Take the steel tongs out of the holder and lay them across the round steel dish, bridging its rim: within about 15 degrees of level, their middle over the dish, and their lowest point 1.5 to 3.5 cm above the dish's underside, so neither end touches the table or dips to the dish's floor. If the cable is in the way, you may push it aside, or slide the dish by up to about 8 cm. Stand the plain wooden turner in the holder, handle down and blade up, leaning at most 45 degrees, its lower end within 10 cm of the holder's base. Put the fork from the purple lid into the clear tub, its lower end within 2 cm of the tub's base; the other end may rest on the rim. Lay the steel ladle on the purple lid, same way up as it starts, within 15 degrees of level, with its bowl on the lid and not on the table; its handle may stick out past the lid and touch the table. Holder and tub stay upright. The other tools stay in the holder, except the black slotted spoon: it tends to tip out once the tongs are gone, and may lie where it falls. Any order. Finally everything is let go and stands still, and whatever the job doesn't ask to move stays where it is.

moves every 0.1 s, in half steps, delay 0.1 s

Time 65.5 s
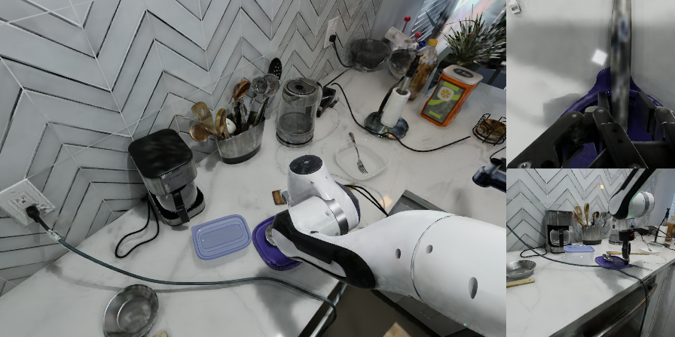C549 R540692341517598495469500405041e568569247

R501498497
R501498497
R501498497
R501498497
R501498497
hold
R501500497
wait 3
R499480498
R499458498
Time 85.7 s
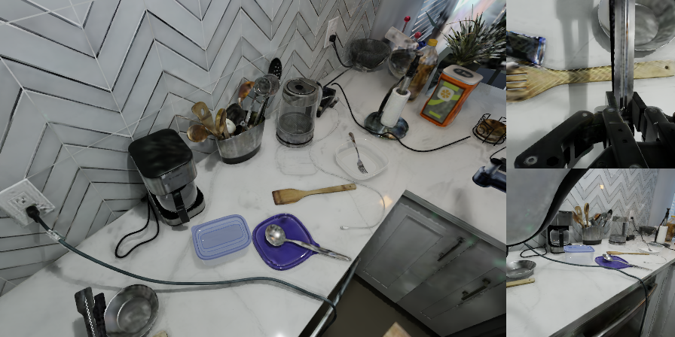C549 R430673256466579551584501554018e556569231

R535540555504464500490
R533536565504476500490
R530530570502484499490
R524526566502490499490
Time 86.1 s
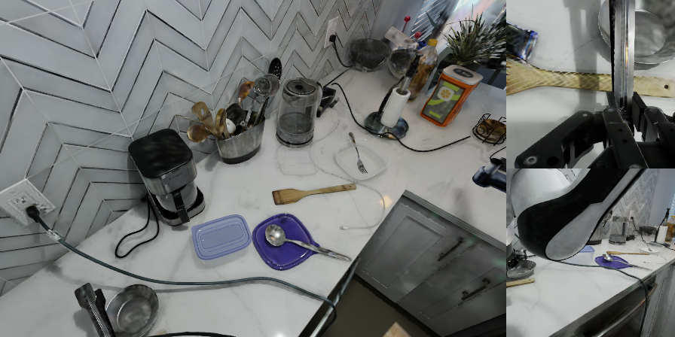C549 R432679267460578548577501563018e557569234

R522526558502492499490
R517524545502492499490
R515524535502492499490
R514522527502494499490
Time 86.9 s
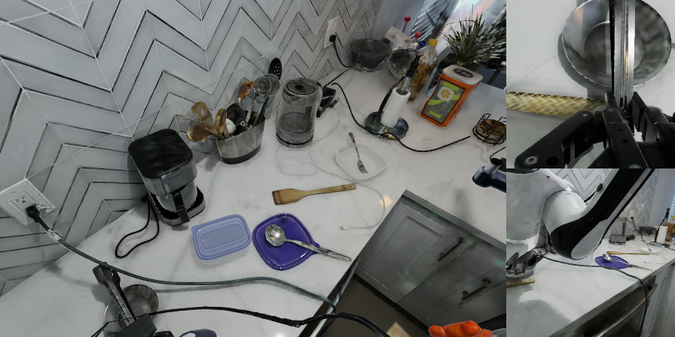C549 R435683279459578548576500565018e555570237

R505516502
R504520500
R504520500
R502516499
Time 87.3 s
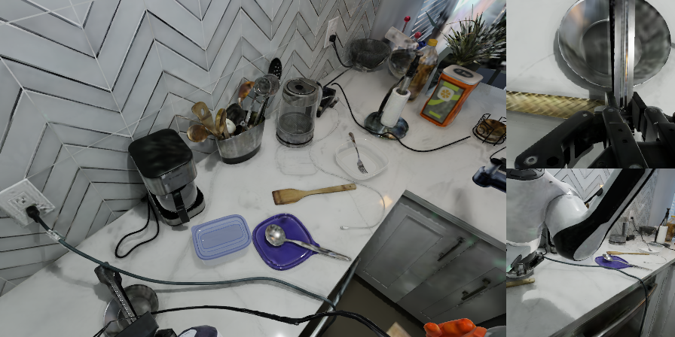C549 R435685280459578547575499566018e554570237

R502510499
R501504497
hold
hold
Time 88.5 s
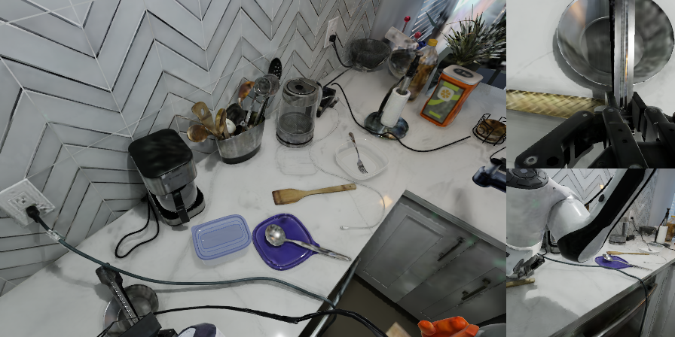C549 R435687280458577547575500566018e553571237

hold
R501500497500500500528
R503500497500500500528
R504500499500500500528
R502500499500500500526
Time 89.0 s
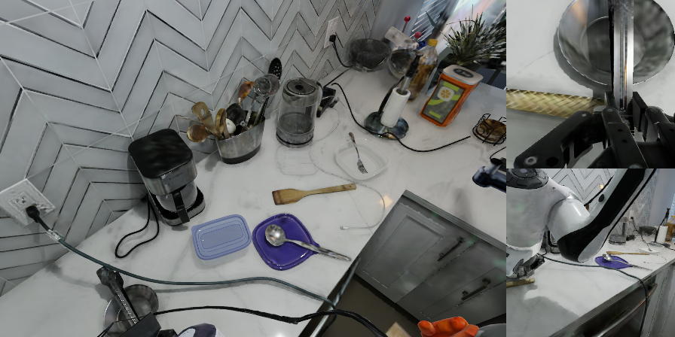C549 R435687280458577547575500566028e553571237

R503500501500500500518
R503500501500500500509
R504500499
hold
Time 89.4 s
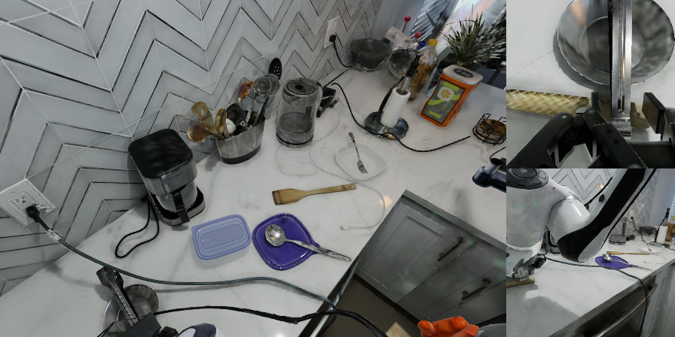C549 R435687280458577547575500566046e553571237

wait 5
R503478497
R505458496
R513434495499502498500
R523418498500504496500
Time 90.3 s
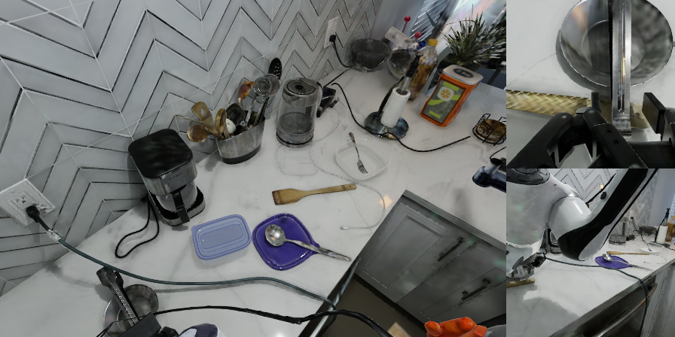C549 R435683279456577547575502566046e556570237

R541422513500512496500
R556432524500518494500
R569454543497526492500
R578472554497530492500
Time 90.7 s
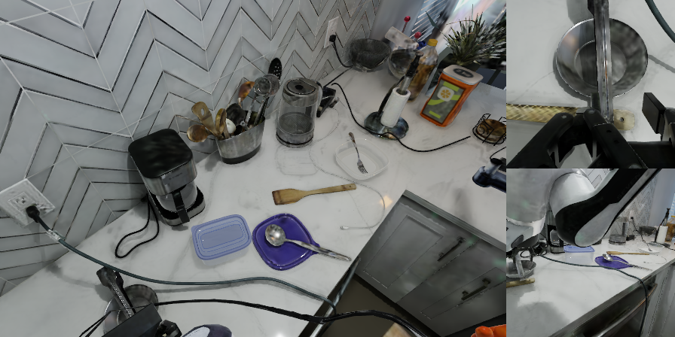C549 R439671283460576550580503560046e565568236

R571484555497528492500
R573490558495530493500
R574490562494534496500
R573488565494536496500
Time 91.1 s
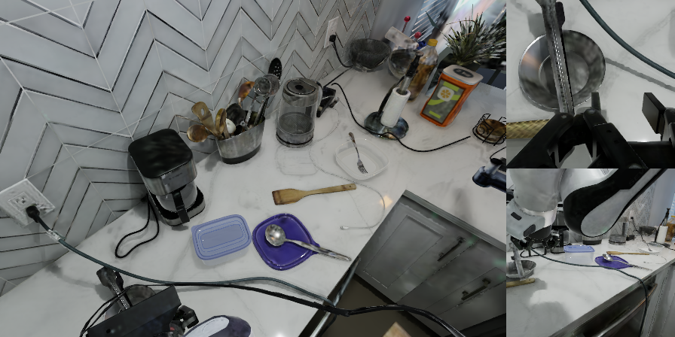C549 R449668292468577555588503547046e572568235

R576486566495538498500
R576486568493538498500
R575488564493538498500
R575488564493540498500
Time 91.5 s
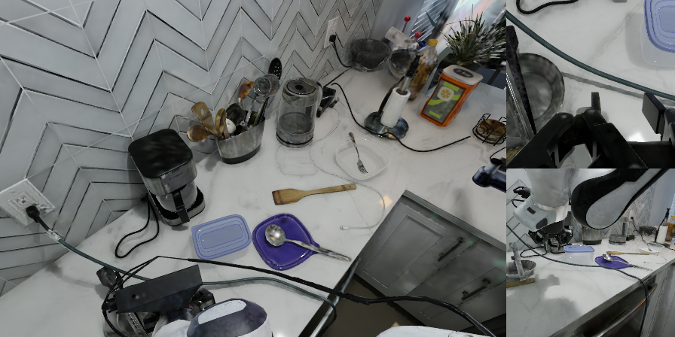C549 R459666302478578559595504531046e577568235

R575488564493540498500
R574488562493538498500
R573488565493540498500
R572488567493540498500
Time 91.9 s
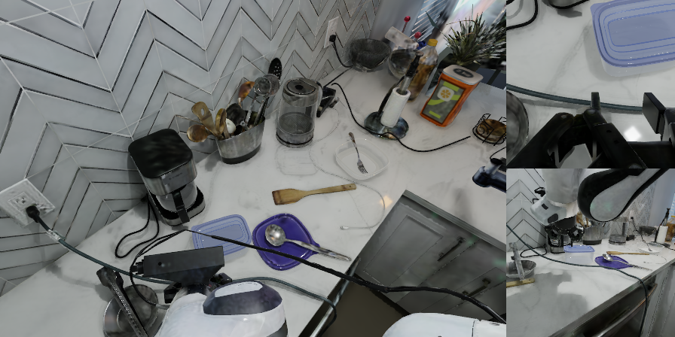C549 R470664312488579561599505513046e580568235

R567488565493540498500
R566488567493540498500
R564490568493540498500
R561492567493538498500
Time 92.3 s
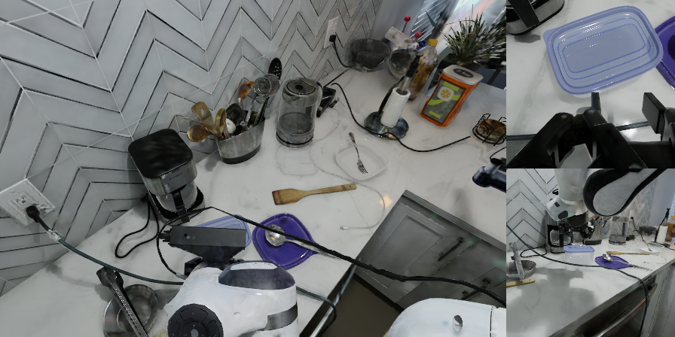C549 R480663321498580560600506496046e581568235

R561494567493540498500
R562498569493540498500
R557500568493540498500
R556506571492540496500
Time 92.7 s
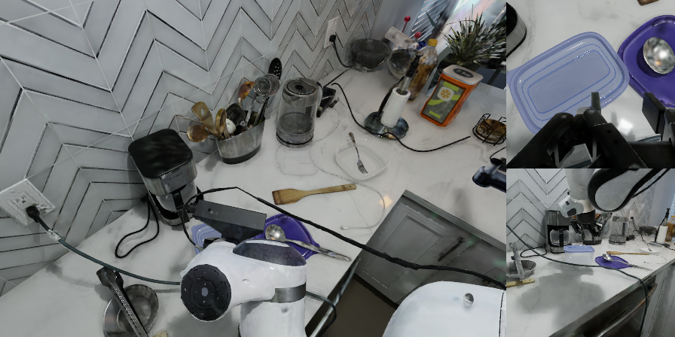C549 R492661332509581558597507476046e581568235

R555508573492540496500
R552510572492540496500
R552512572492540496500
R555514573492540496500
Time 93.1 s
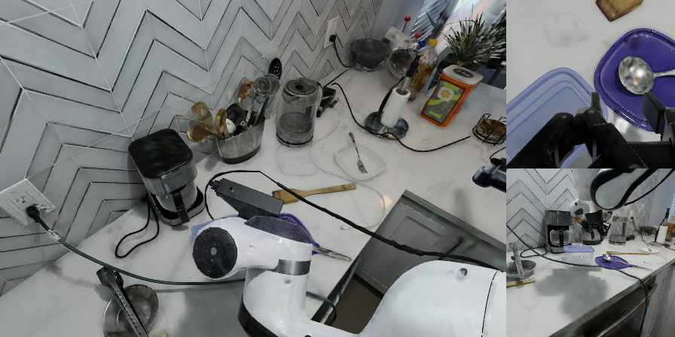C549 R502662342519582554591507459046e578568237

R552516572493540498500
R552518572493540498500
R555520573493540498500
R552520572492540496500
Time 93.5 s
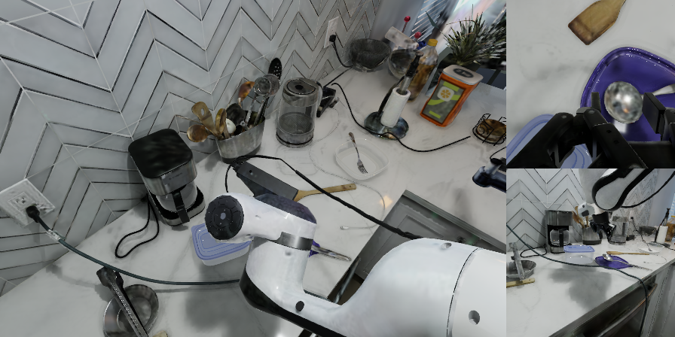C549 R512664351527583549582507442046e573568241

R552522572490540497500
R551526575490540497500
R551528575492538496500
R551530575492540496500
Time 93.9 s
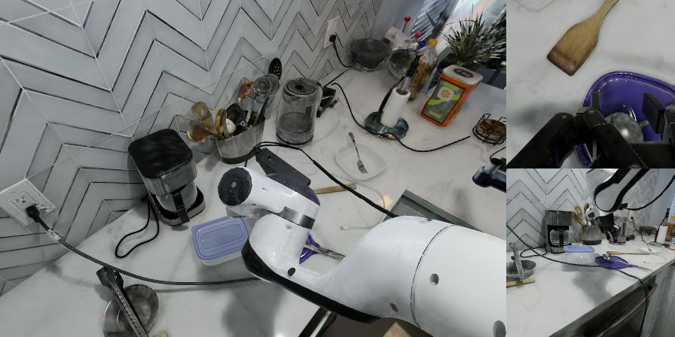C549 R522667361535584541569506428046e566569245

R551530575492540496500
R549530576493540498500
R549532576493538498500
R549532576493538498500
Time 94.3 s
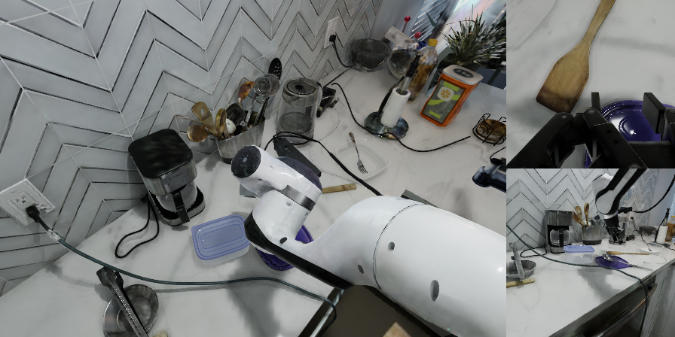C549 R532671371541585532555505416046e559572252

R547534576492538496500
R547534576490538497500
R546534579491538499500
R543534576491536499500
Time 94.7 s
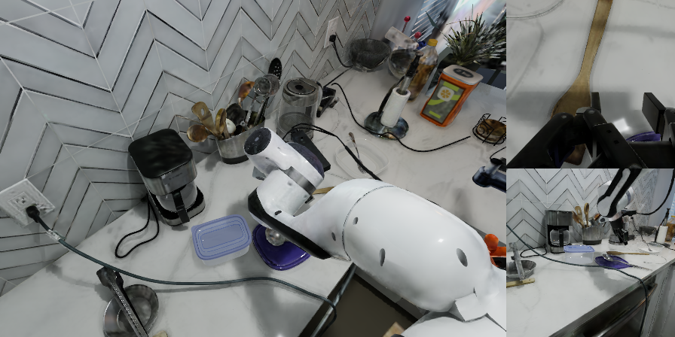C549 R542675380546586523538504407046e552577260

R538538573491532499500
R534542568491530499500
R520556554491522499500
R507566542491516499500
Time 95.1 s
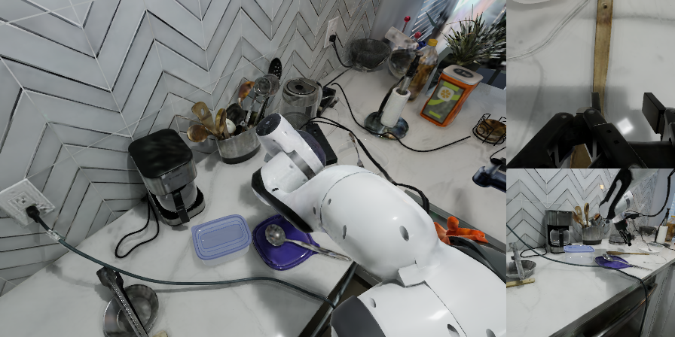C549 R551678389549586515522504403046e546583268

R495558527491510499500
R487556516492506501500
R481550511492504503500
R481548507493502505500
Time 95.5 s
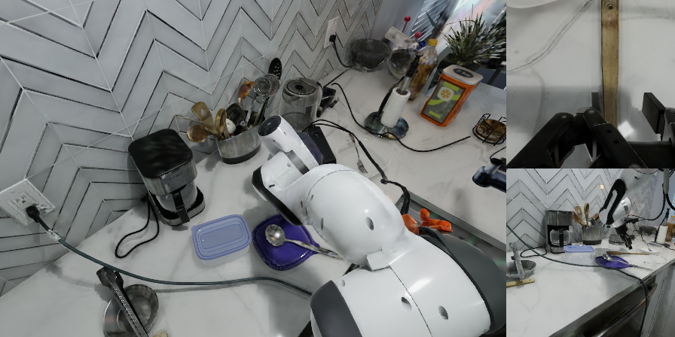C549 R553685392551585512519502402046e543588273

R481544507493502505500
R480540510496502506500
R480538510496500506500
R478540510496500508500
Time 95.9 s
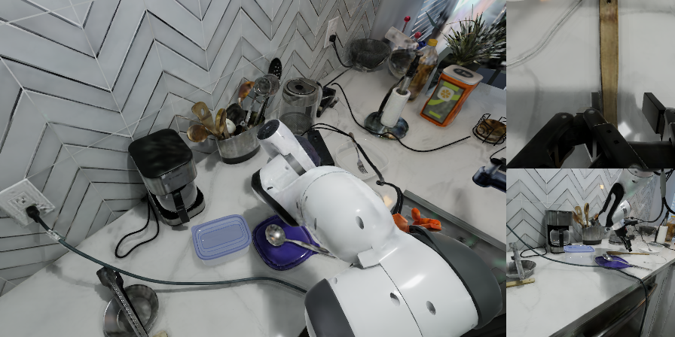C549 R553688391552585510518501402046e541589275

R478542510496500508500
R480544510496500508500
R479538508496500506500
R481534505496502506500
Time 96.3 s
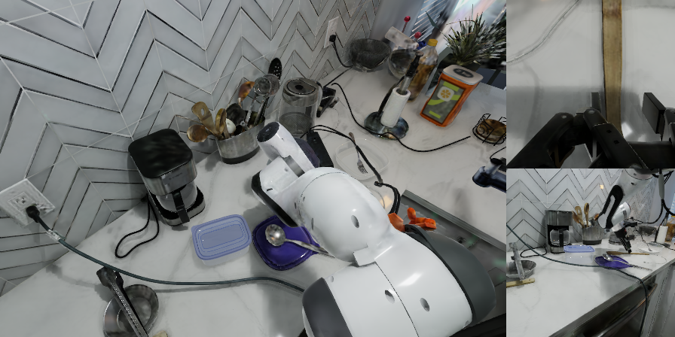C549 R553690392552585511519501402046e541590275

R479528506496502508500
R479526506496500508500
R479524508496500508500
R481524505496500508500
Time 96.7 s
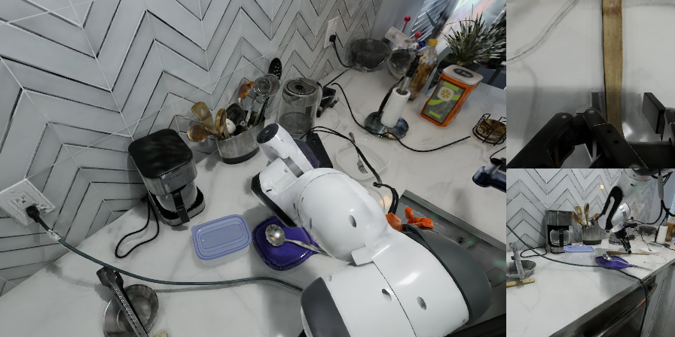C549 R552692392551585510518501402046e541591276

R484520508498500505500
R490514508
R494506507
R498502505
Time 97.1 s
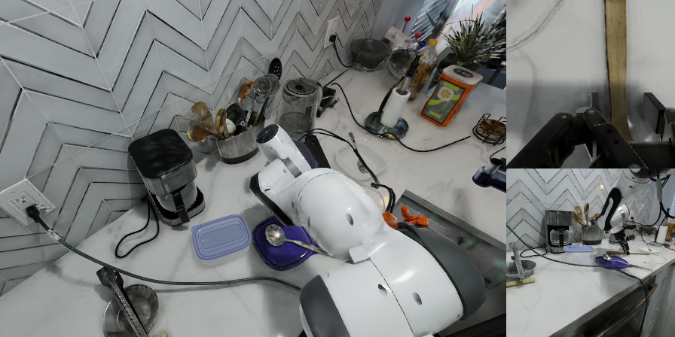C549 R550694393550586510517501402046e540592277

R500500500
hold
R501500497
R501500497
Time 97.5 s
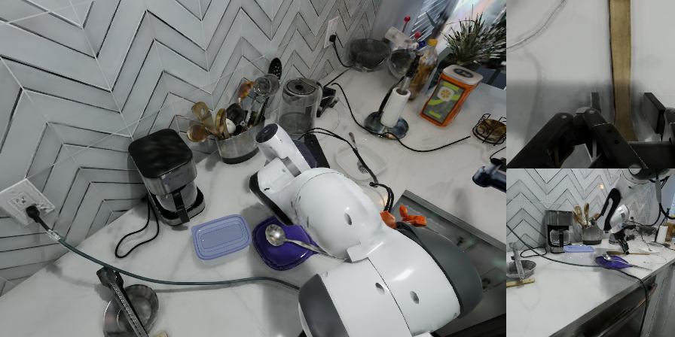C549 R550694393549586510518501402046e540592278

R503500497
R503500497
R503500497
R501500497
hold
R500500496498500501460
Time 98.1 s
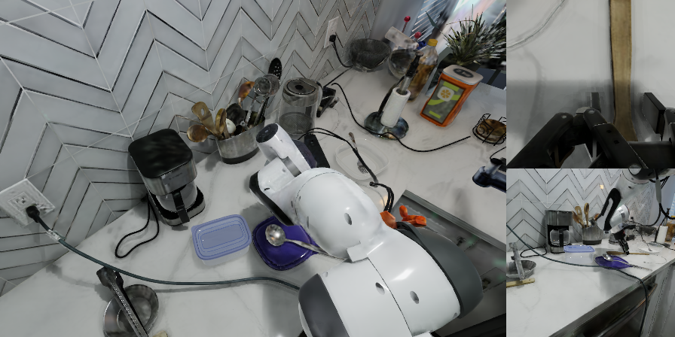C549 R550694393549586510518501402046e540592278

R500500496498500501460
R500500496500500500460
R500502496500500500466
R500502496500500500474
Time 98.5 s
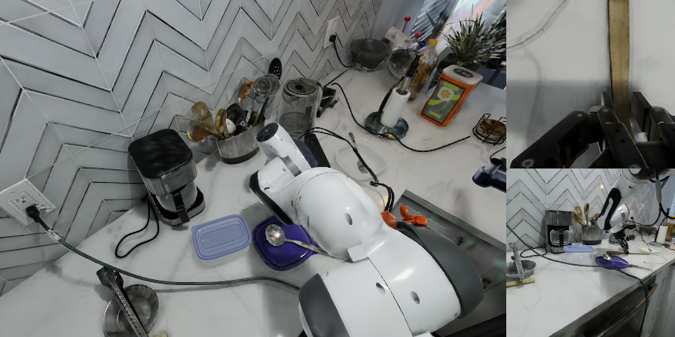C549 R550694393549587509518500402024e540592277

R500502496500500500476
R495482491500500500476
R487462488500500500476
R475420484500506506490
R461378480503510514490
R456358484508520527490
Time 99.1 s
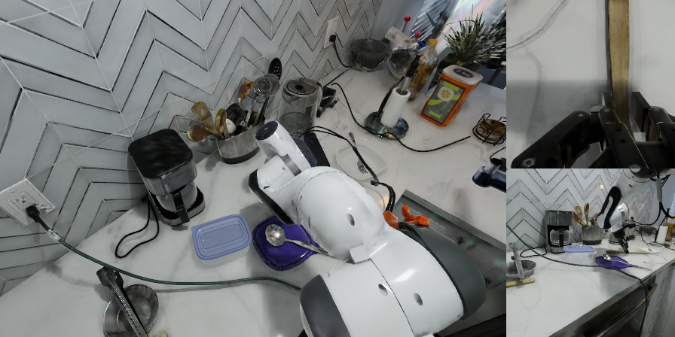C549 R548689393548587509517500401018e542590276

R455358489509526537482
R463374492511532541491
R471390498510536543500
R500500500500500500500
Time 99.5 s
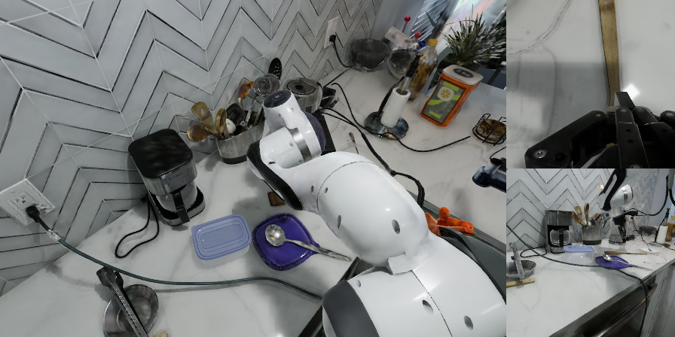C549 R542672392532594509507507400000e546585272

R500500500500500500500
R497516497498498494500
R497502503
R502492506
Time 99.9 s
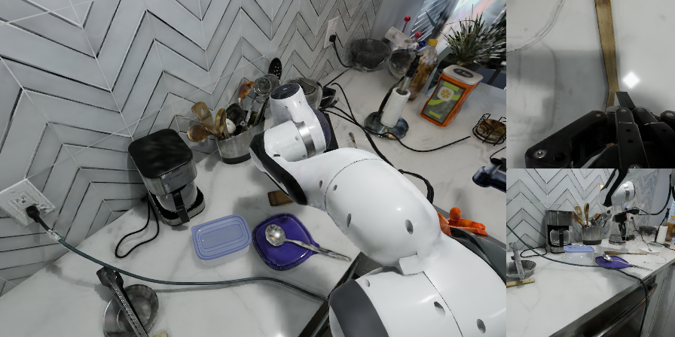C549 R541671391529595507505506400000e548584272

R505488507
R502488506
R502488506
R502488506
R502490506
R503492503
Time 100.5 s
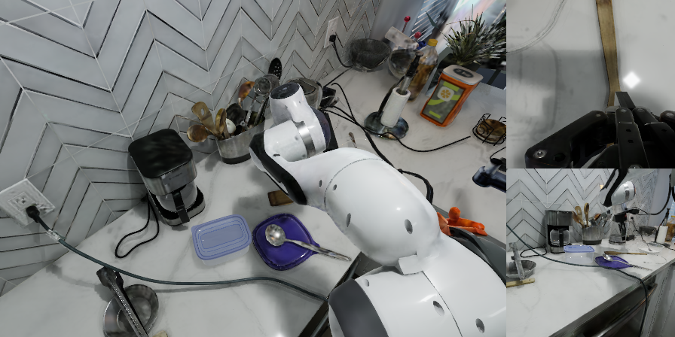C549 R541670392529595508505507400000e548584272

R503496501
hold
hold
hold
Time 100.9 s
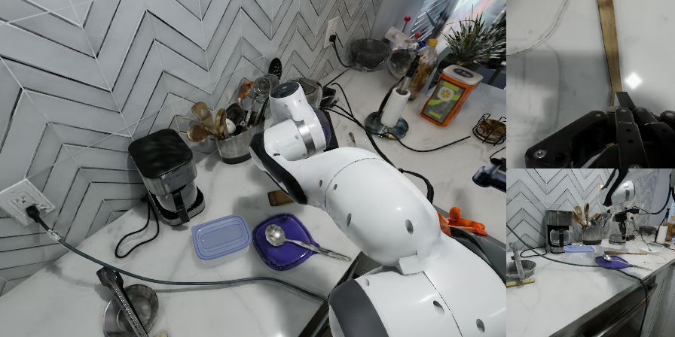C549 R542670393530595508504508400000e548584272

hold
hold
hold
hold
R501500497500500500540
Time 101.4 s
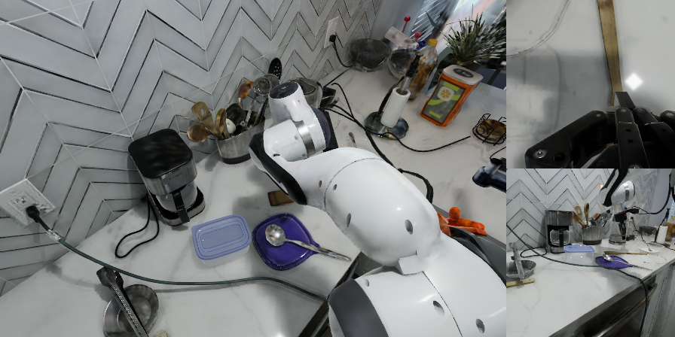C549 R541670393530595509504508400000e548584272

R501500497500500500540
R504512499499496496540
R508524497499494492535
R515550499497488482527
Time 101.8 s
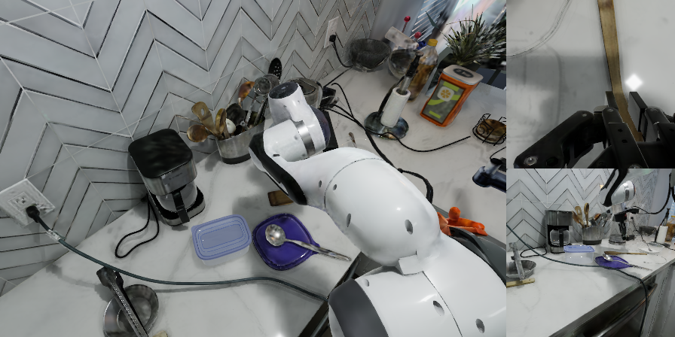C549 R542670393531595509505508400027e547585272

R520574501495484474519
R519586506496482472510
R516586509497482474500
R514574508498484477500
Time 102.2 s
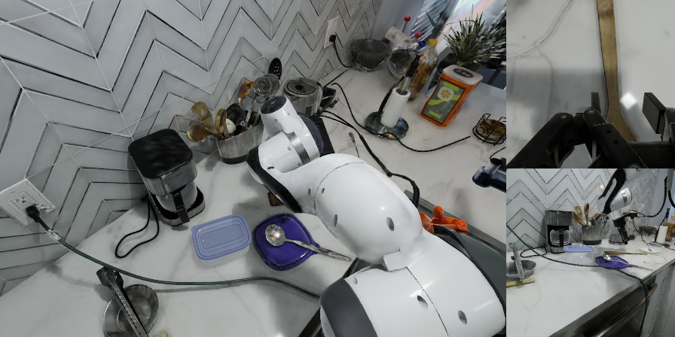C549 R545680392543590508513503401046e545587274

R509550507501488485500
R507538508501492491500
R507530506502494493500
R507528506502496495500
